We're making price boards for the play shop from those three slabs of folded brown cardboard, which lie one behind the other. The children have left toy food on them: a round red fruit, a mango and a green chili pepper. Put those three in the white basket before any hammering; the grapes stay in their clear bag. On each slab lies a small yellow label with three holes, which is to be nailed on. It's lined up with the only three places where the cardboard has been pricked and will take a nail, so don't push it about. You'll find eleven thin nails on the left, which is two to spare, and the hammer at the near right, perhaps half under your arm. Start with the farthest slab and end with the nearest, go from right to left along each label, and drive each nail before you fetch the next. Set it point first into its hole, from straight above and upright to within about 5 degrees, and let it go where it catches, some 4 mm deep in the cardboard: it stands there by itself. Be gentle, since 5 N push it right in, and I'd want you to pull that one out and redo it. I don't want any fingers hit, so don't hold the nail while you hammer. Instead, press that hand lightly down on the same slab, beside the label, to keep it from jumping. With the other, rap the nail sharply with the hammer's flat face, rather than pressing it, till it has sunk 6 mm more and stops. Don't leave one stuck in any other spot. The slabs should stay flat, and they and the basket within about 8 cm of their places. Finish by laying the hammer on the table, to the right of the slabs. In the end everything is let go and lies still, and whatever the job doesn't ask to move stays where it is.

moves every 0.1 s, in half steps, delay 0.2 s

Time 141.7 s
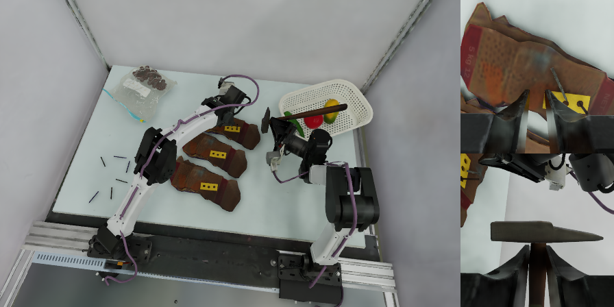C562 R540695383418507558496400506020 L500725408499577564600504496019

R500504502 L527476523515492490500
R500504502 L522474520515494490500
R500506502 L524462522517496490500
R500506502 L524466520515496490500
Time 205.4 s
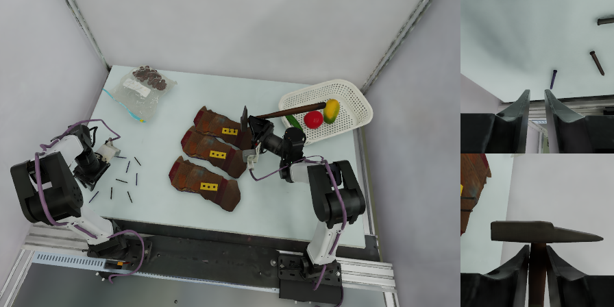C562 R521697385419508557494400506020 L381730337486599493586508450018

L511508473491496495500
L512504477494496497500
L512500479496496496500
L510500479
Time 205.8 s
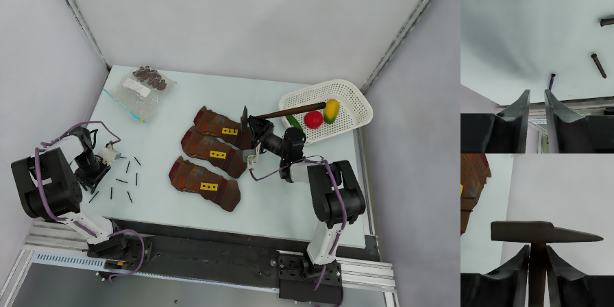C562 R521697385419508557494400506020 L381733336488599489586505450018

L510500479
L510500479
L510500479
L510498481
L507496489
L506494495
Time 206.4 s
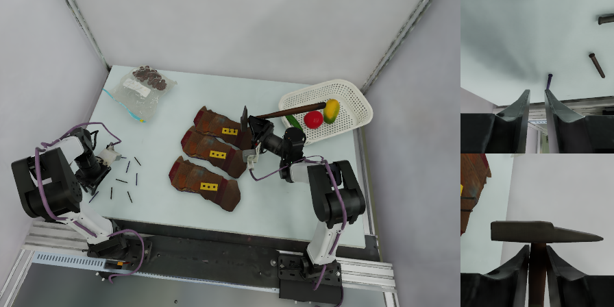C562 R521697385419508557494400506020 L381734334488599488587504450018

L504492498
L504492498
L502496498
hold
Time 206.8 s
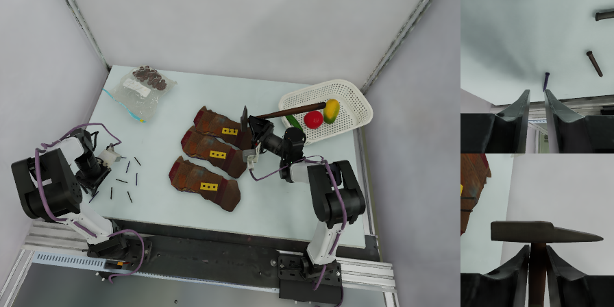C562 R521697385419508557494400506020 L382733333488599488587504451018

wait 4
L502500504500504500500
L503500506
L505500510500506502500
L505500512500508502500
L505504510498508500500
L505506508498506500500
L505510506496506498500
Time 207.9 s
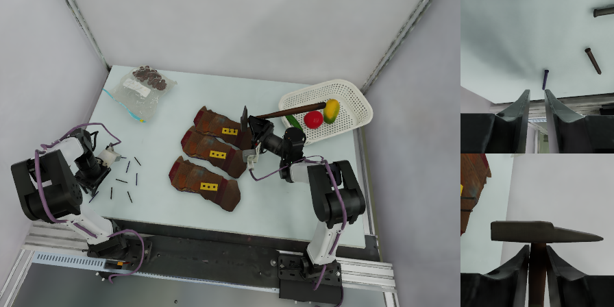C562 R521697385419508557494400506020 L382733333488599488587504451018

L504512504494506499500
L504516502494506497500
L504516502494506497500
L504514502494506497500
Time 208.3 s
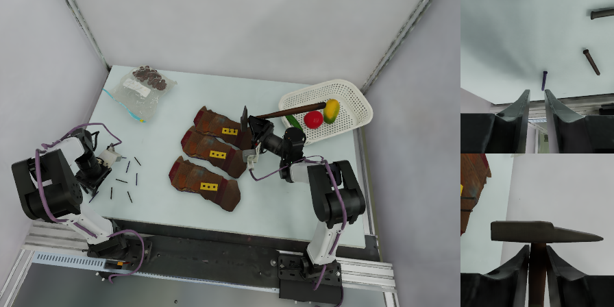C562 R521697385419508557494400506020 L382733333489598487587504451018

L504514502494504499500
L504516502492504499500
L504516502492506499500
L504516502494506497500
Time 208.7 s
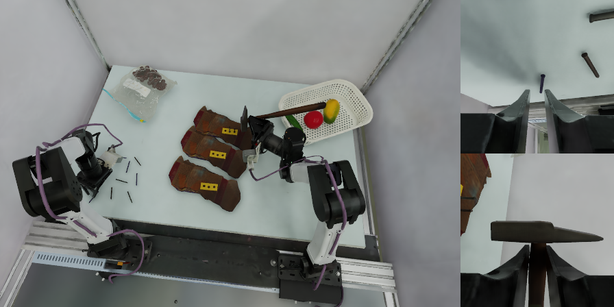C562 R521697385419508557494400506020 L383735332490598484587501451018

L504514502494506497500
L504514502494504497500
L504514502494504499500
L504516502494504499500
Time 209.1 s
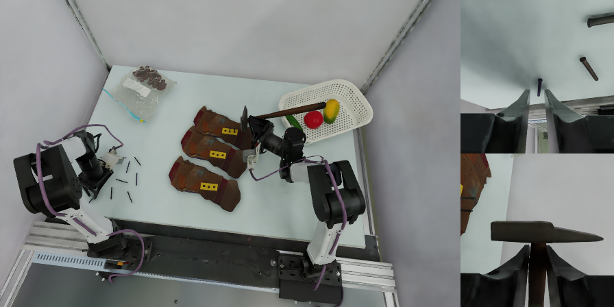C562 R521697385419508557494400506020 L383736332491598482587499450018

L504514502494504499500
L504514502494504497500
L504516502494504497500
L500500500500500500500
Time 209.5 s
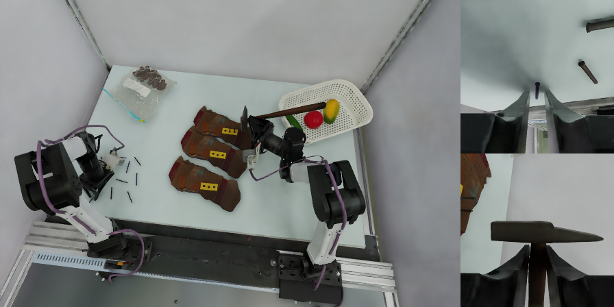C562 R521697385419508557494400506020 L383737331491598480587497450018

hold
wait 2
L502500502500500500482
L502500502500500500482
L500500502500500500489
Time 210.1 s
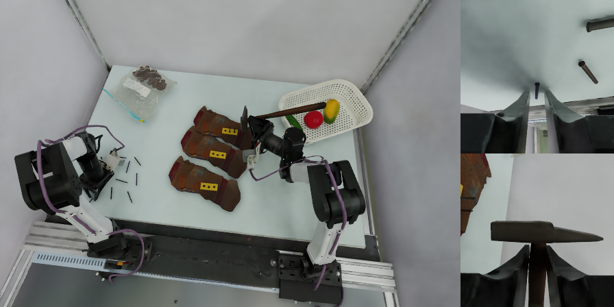C562 R521697385419508557494400506020 L383737331491597479587497450011

hold
hold
hold
hold
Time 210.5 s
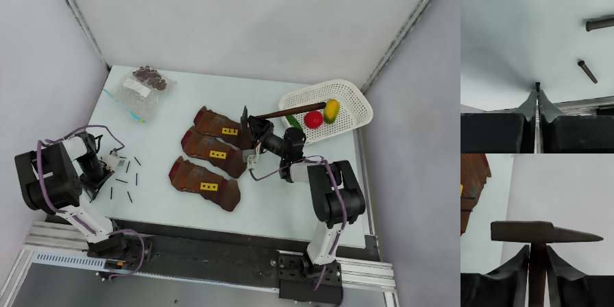C562 R521697385419508557494400506020 L383737331491597479587497451002

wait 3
L506486519514500501499
L512470539528498501499
L539446570548502495499
L566426596563506491499
L600420616572512481499
L624420626576516472499
L637426625571522467499
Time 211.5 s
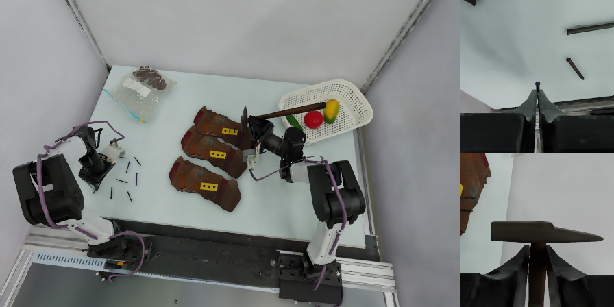C562 R521697385419508557494400506020 L389729339492600500586506449002

L643426624569526465499
L647426622566528461499
L651420623568530459499
L655416623568532457499
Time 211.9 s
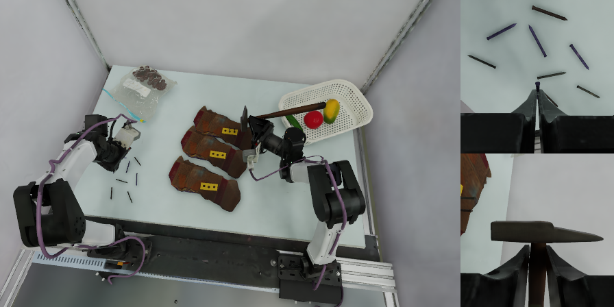C562 R521697385419508557494400506020 L411718356510594534580513441002

L661410622568534455499
L665408620568536453499
L667404618567536449499
L670404611565536447499
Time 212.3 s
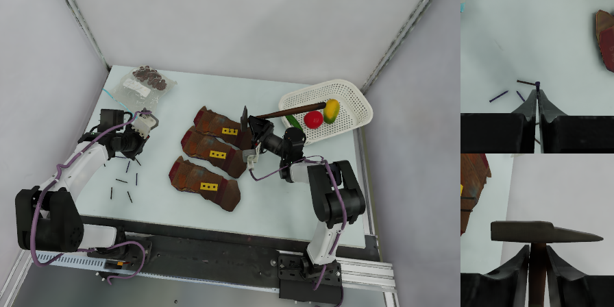C562 R521697385419508557494400506020 L433709369534578552572514432002

L672408605563538445499
L673410595561538444499
L672406589562538441499
L667422577556538442499
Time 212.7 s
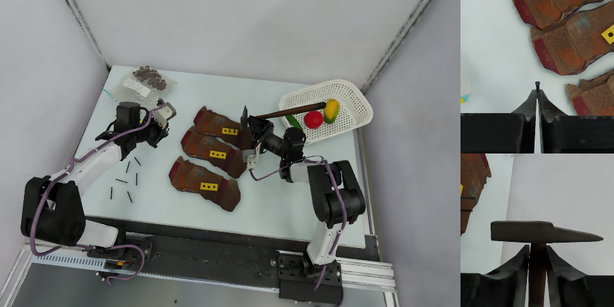C562 R521697385419508557494400506020 L453703380556558559564515425002

L664434568550538443499
L651452559543534447499
L638456554537530450499
L616480552528520461499
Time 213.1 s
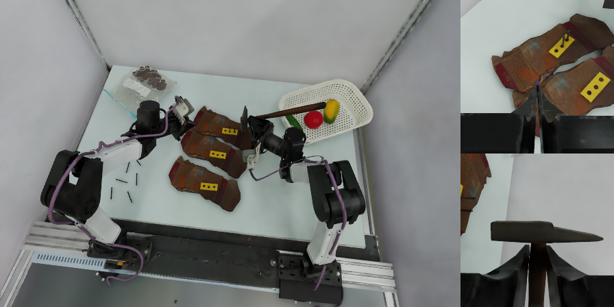C562 R521697385419508557494400506020 L478705390578533553553511416002

L596506550517514472499
L581514540510508483499
L572512533507506489499
L559494526509506491499
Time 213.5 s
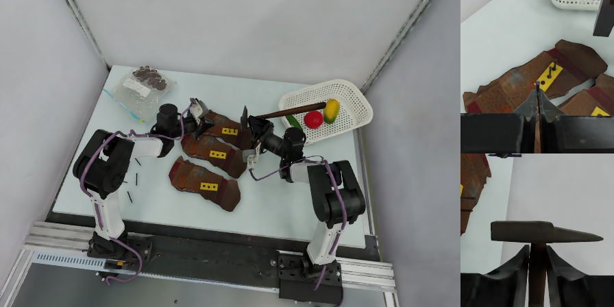C562 R521697385419508557494400506020 L492712395585524548548506412002

L551484525513504491499
L534484523513502493499
L524490520514502495499
L518492518514500495499
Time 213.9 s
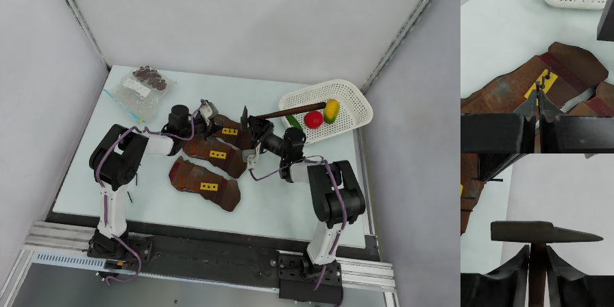C562 R521697385419508557494400506020 L499717396587524544544503410002

L516490518514500495499
L516490516512500495499
L516490516512500495499
L516488516512500495499
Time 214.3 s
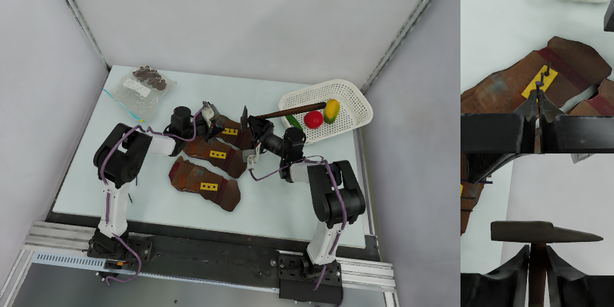C562 R521697385419508557494400506020 L500722396586526543544501410002

L516488516512500495499
L516486516514500495499
L516484516514500495499
L516478518514500495499
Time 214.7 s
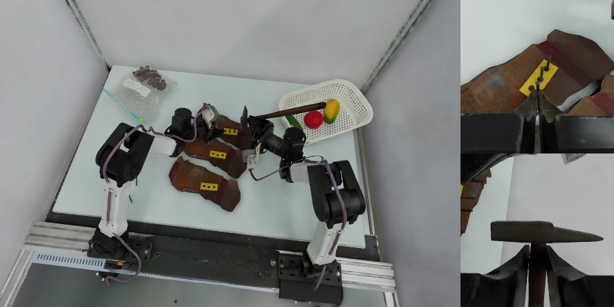C562 R521697385419508557494400506020 L499725396586528542544500410002

L516474518516500494499
L516470518516500494499
L516472518516500494499
L516472518516500494499
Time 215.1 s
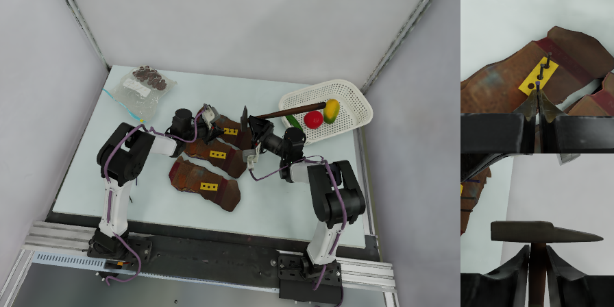C562 R521697385419508557494400506020 L499726396586529542544499410002

L516472518516500494499
L514474517516500494499
L509478513512500495499
L503484510510498497499
L501484508508498497499
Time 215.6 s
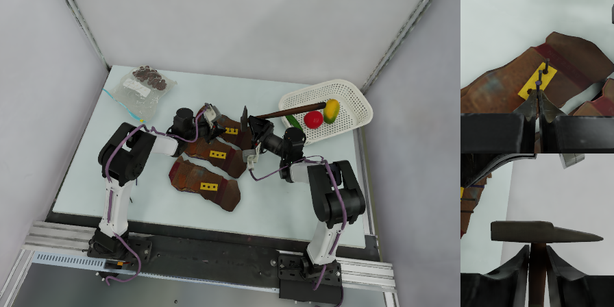C562 R521697385419508557494400506020 L501724397587526542543502410002

L501486506506500497499
L500492504
hold
L496506496
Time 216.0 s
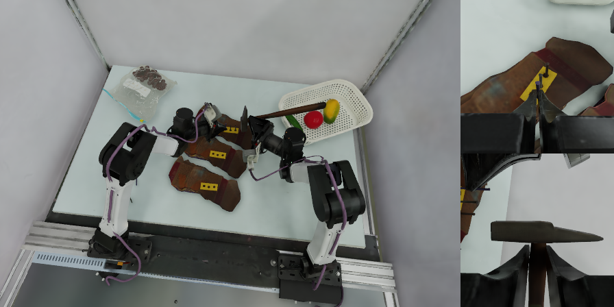C562 R521697385419508557494400506020 L502722398587522544544505410002

L496508496
L496508496
L496508496
L496508496
L496508496
L498508496
L498506496
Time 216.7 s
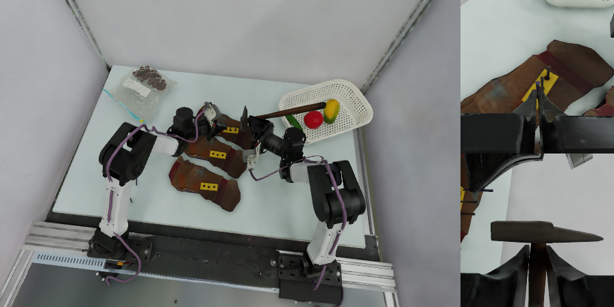C562 R521697385419508557494400506020 L502722398587522544544505410002

L500504496
L500502496
hold
hold
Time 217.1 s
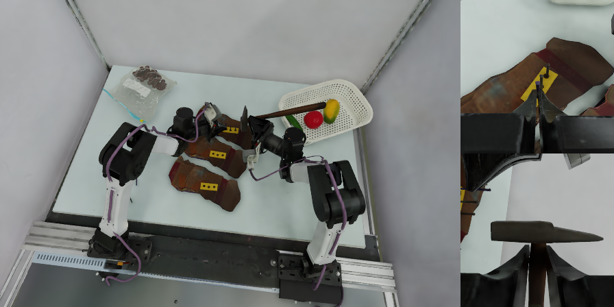C562 R521697385419508557494400506020 L502722398587523544544504410002

hold
L500500500
L502502504
L503502506
L505502508498498500499
L505502512
L507502513
L504500516
L503502514
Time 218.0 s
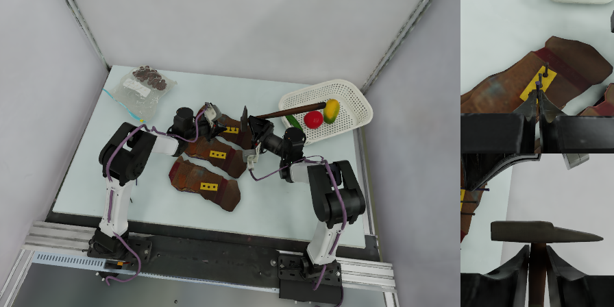C562 R521697385419508557494400506020 L502723398587524543544504410002

L501506510
L503508510
L503506510
L501506508
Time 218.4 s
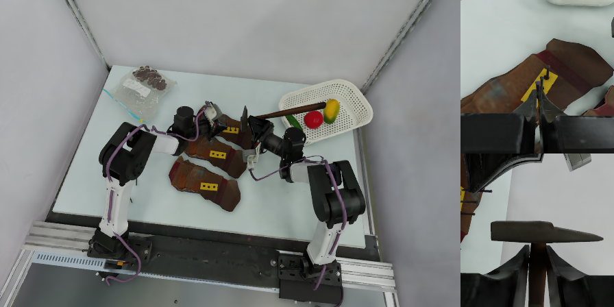C562 R521697385419508557494400506020 L502722398587524543544504410002

L499504506
L498500504
L500498504
hold
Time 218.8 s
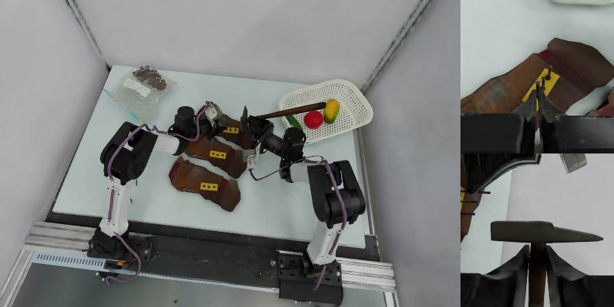C562 R521697385419508557494400506020 L503723399587524543544504410002

hold
hold
hold
hold
